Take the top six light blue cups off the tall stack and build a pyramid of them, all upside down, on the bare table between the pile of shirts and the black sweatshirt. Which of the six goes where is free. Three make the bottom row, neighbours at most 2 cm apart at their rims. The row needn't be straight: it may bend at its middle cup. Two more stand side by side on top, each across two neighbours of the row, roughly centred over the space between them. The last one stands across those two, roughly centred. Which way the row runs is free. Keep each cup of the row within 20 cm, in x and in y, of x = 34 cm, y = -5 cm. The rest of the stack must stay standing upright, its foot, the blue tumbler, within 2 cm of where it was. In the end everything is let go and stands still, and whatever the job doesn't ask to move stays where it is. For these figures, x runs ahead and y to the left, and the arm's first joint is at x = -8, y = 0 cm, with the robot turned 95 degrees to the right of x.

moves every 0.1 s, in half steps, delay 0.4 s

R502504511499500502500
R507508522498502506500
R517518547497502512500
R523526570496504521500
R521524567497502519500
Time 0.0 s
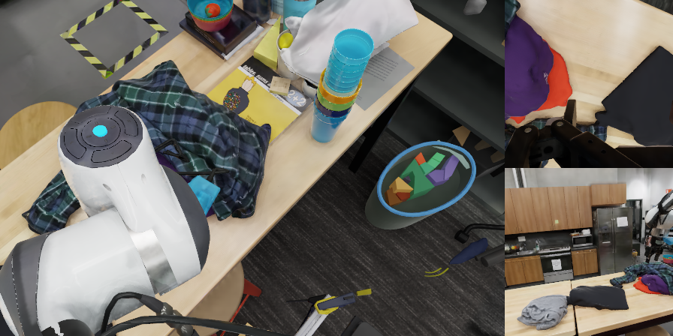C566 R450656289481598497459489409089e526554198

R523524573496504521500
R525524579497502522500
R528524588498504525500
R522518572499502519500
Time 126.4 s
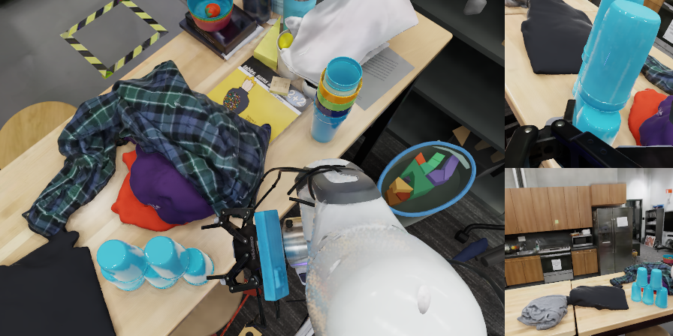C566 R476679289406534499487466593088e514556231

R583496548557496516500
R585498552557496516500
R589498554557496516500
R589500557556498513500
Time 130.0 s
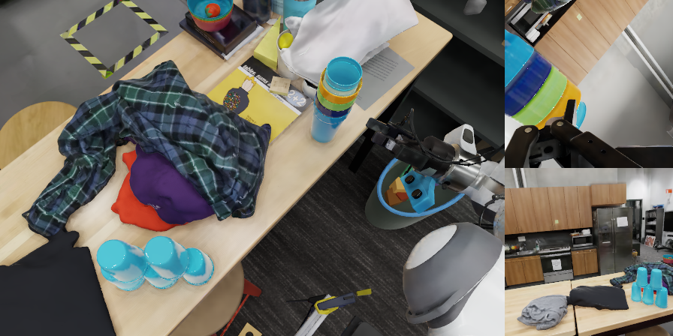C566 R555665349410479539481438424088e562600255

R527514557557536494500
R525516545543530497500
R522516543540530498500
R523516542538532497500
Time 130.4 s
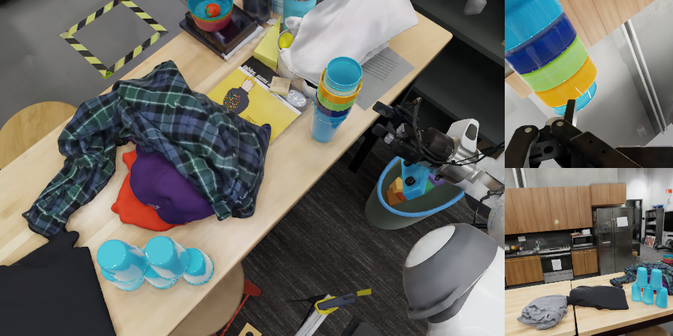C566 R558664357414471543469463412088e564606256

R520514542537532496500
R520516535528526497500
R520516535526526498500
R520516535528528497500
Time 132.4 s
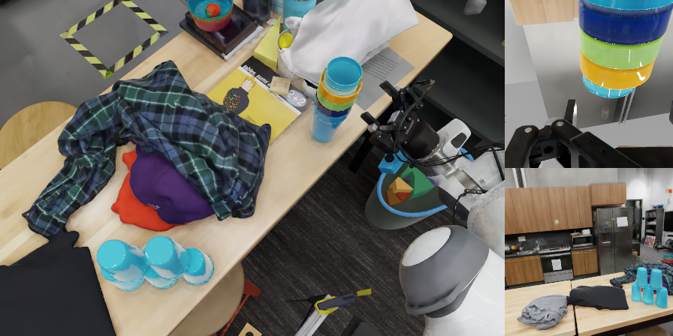C566 R559666367425457551444500417088e566615258

R497500498
R497500498
R497500498
R497500498
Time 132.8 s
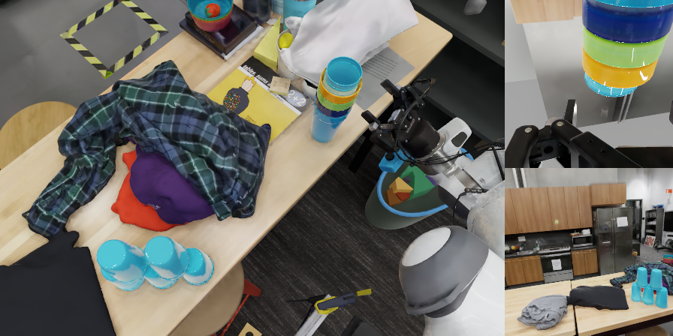C566 R559665367425457550444500417088e566615258

R497500498
R497500498
R497500498
R497500498
R497500498
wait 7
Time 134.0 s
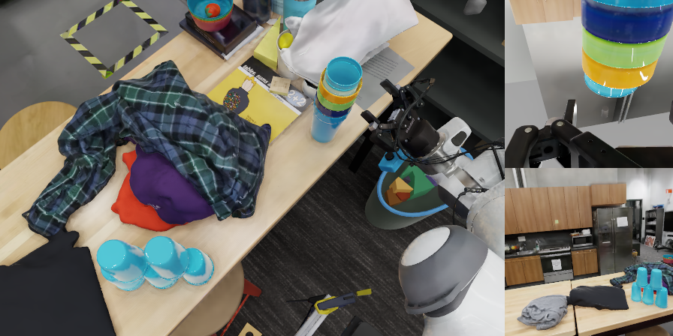C566 R559665367425457550444500417088e565615258

hold
hold
hold
hold
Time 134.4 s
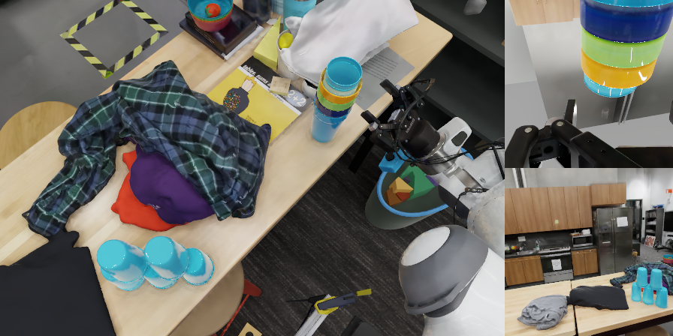C566 R559665367425457550445499417088e565614258

R490496508
R481490514
R462478528
R452470536
R459470533
R465470532
R472474527502506504500
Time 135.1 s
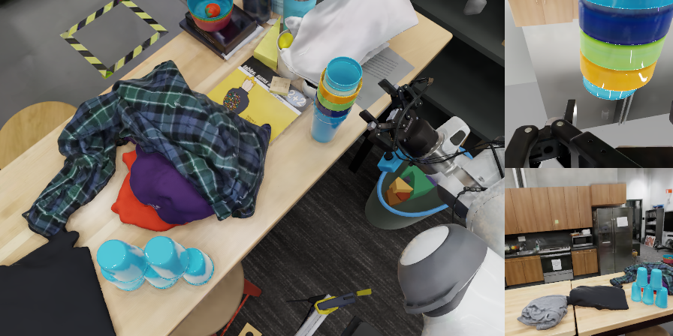C566 R557665368424458550445499416088e564613259

R479476524502506504500
R483478522502506504500
R487480520502506504500
R489482519504506505500
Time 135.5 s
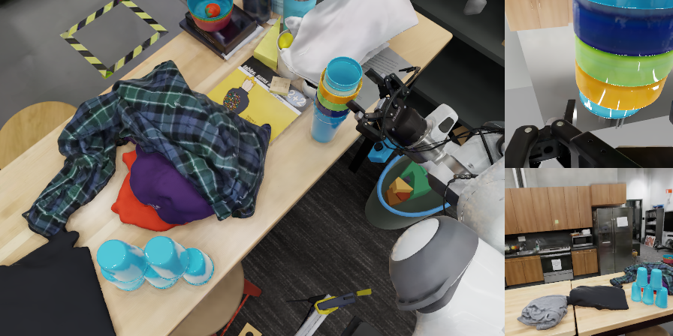C566 R550662372423460549447500415088e562611261

R489482519504506505500
R491484518504506505500
R491484518504506505500
R493484517504506505500
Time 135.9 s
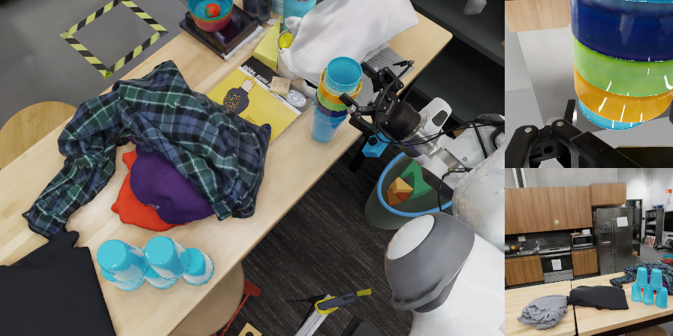C566 R546659375422460549447500415088e560609261

R498486513502506504500
R502488511502506504500
R505490511502506504500
R506490509504506505500
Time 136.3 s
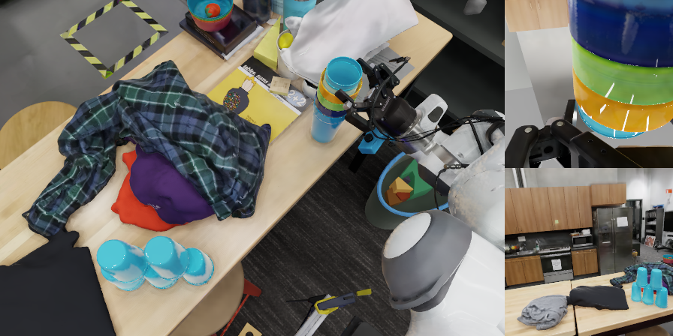C566 R544658376422460549447499415088e559608262

R506492509504506505500
R503494507502506504500
R502496504
hold
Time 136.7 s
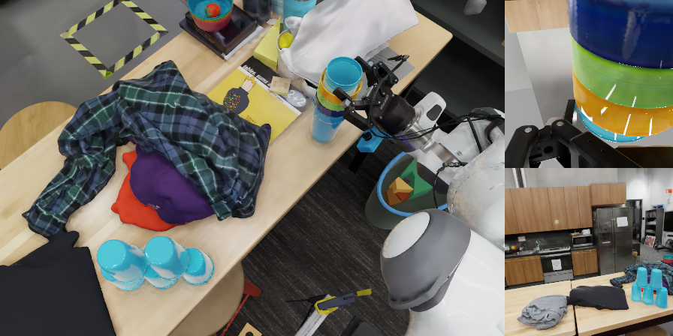C566 R544658376423460549447499416088e559607262

hold
R504498498
R504498498
hold
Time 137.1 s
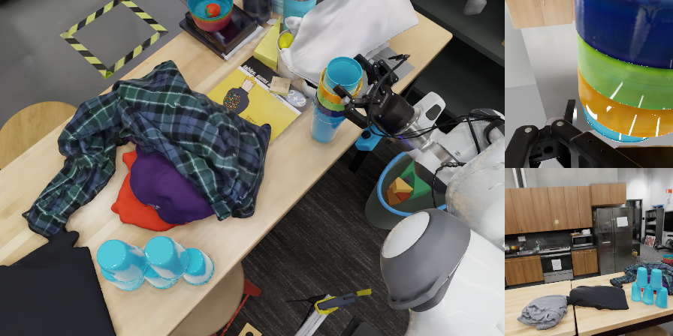C566 R544657378425458551445499417088e559607262

hold
hold
hold
hold
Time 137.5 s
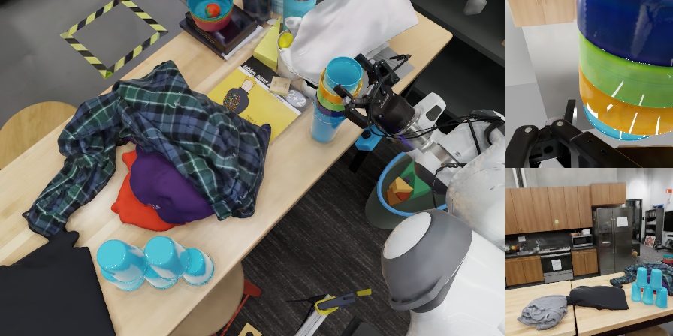C566 R545657377425458551444499417088e559607262

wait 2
R500502500500498500460
R500502500500498500460
R500502500500498500460
R500502500500498500460
R500502500500498500460
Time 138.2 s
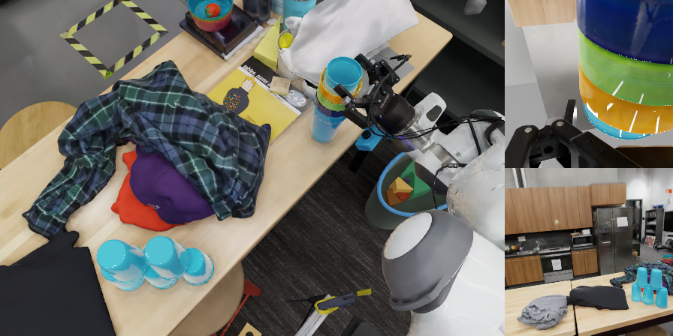C566 R545657377425458551444499417080e559607261

R500502500500498500460
R500502500500498500460
hold
hold
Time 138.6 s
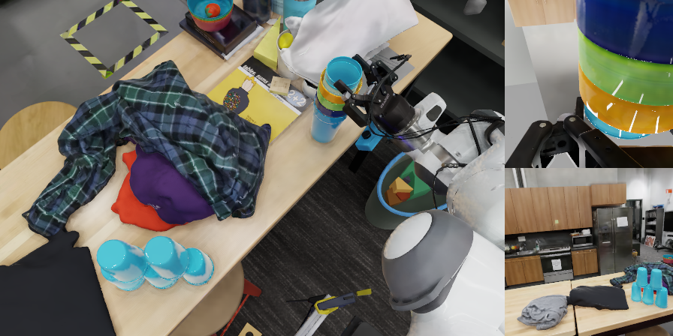C566 R545657377425458551444499417073e559607261

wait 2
R500496500
R500490500
R500466500
R500444500
R500406500
R500376500
R501354496
R498344492
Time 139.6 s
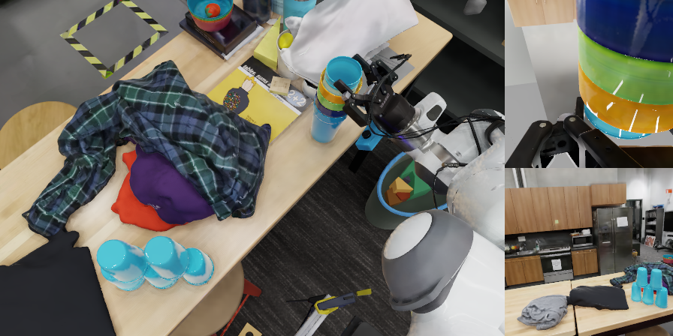C566 R545656377425458550445500417073e559605261

R494360484489500505490
R488380478481496507490
R481418468471490512490
R475444462462486513490
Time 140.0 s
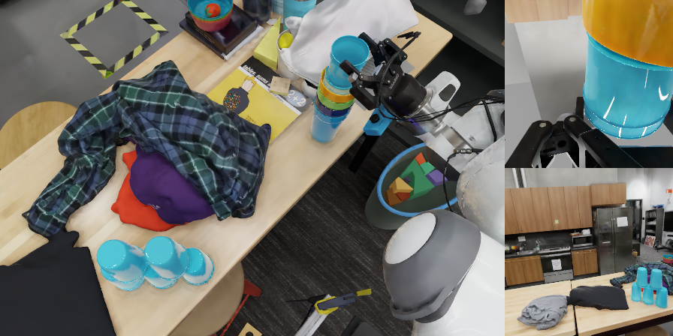C566 R545635379422458547447502415073e556596258

R469468456457482514490
R464482450452480514490
R458488443449478512490
R456490440447478511490
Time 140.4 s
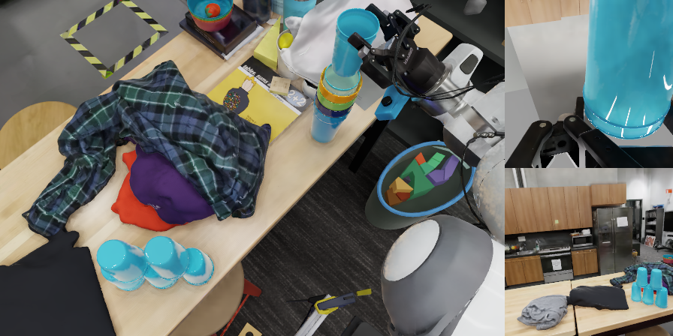C566 R543622376420461546453493412073e552587254

R452488435448478509490
R449488432448478509490
R447490429447478508490
R445492427447478508490
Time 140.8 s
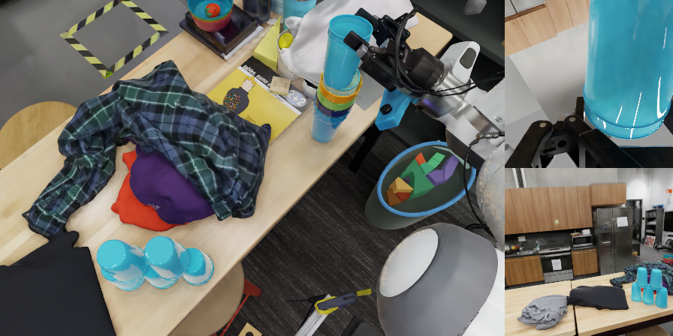C566 R537620370417466544466470411073e548580250

R443494424447478508490
R441496422447480508490
R437496422447480508490
R433498420447482508490
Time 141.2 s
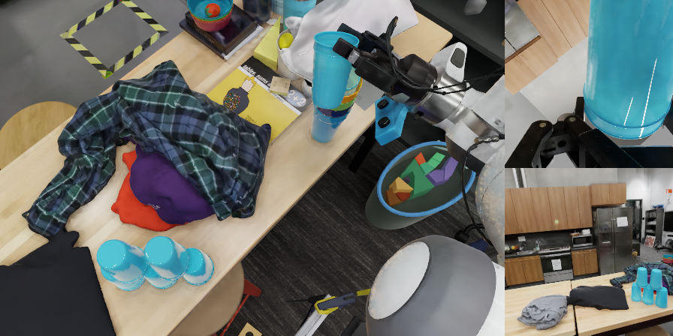C566 R530619363412473540479447418073e544573246

R429498419446482505490
R427500418446482505490
R427500418445484504490
R427502415445486504490
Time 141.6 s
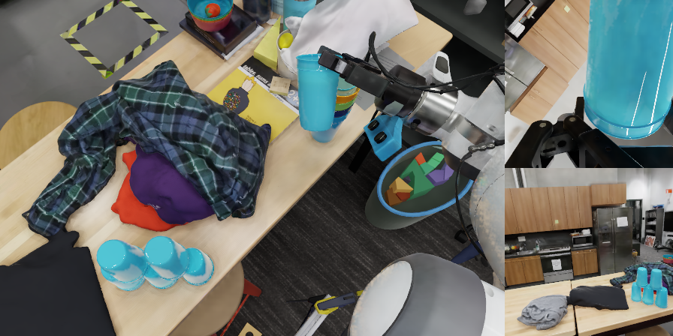C566 R521620354409480536490427432073e538567242

R427504415444486501490
R426506417444488501490
R424510419443488498490
R424512419443490498490
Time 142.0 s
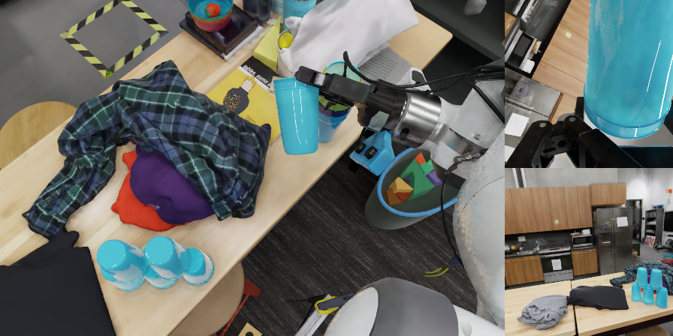C566 R511622344406487530497412453073e531562237

R423516420443492496490
R424518423443494496490
R445512442457498496490
R445514442458500494490
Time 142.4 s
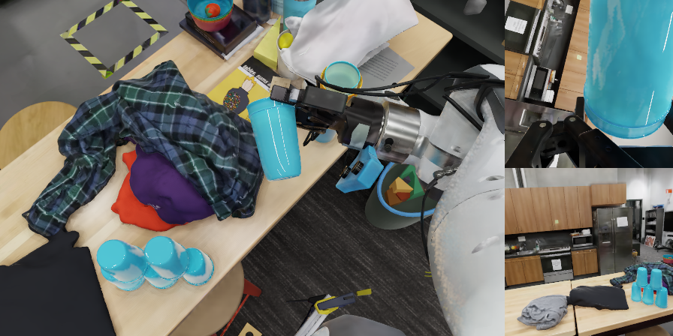C566 R499624332403494523501402482073e523557231

R444518439454498493490
R456514451464500496490
R449516447461500493490
R442520442455500492490
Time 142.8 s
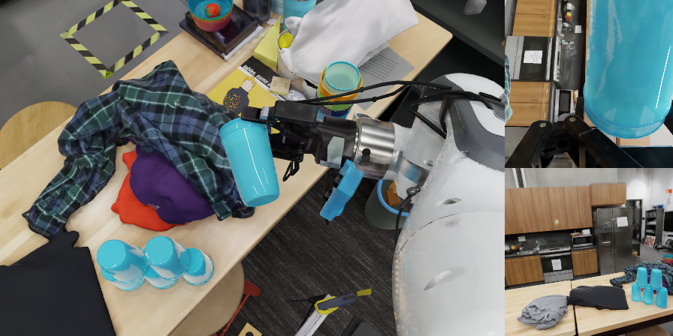C566 R490626324402500519500400505073e516554226

R433526434448498492490
R427528430445498490490
R426530431443500488490
R426532431444502487490
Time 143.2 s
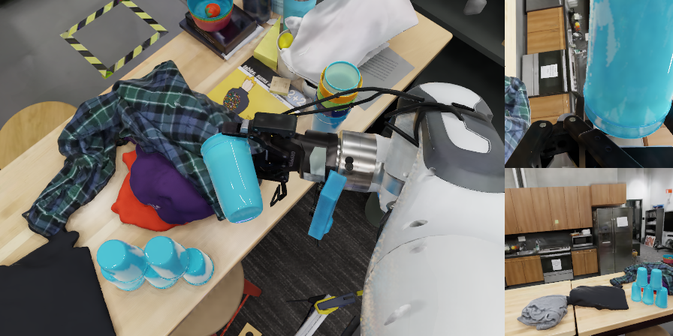C566 R484629318401505516499402521073e511553222

R430534432442502486490
R432536433443504484490
R435538435443504484490
R436538438443506484490
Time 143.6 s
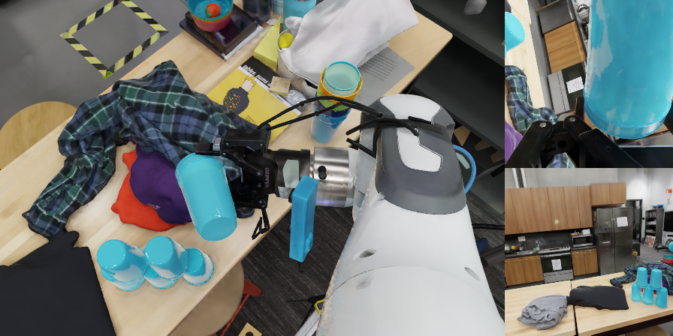C566 R474633309401511510495412547073e505552216

R439538443443508484490
R443538445445510482490
R445538449445512482490
R446538455445512482490
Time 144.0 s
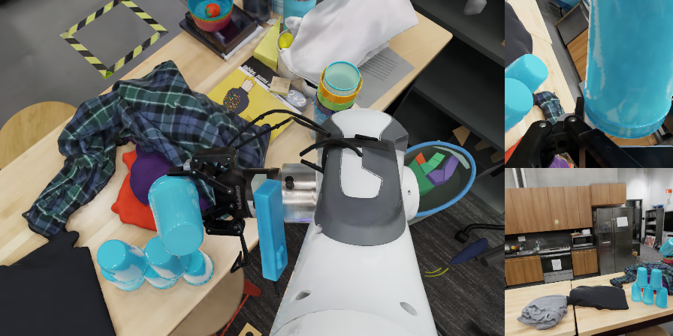C566 R464639301402519504489428569073e499551209

R450538460445516482490
R453538466446516481490
R458540470447520482490
R460540473447520482490
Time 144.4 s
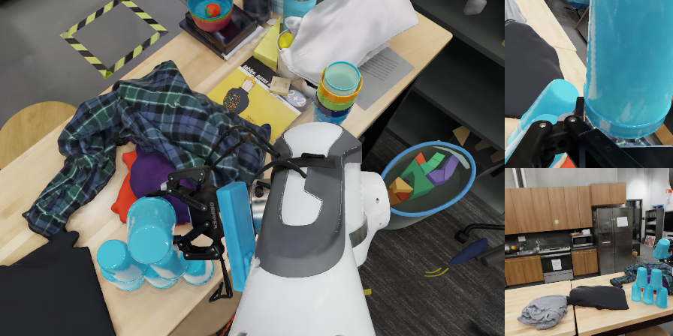C566 R455646292404529498484454588073e493552203

R467542478452520482490
R473544482457520486490
R481532489471518490490
R487530494478514493490
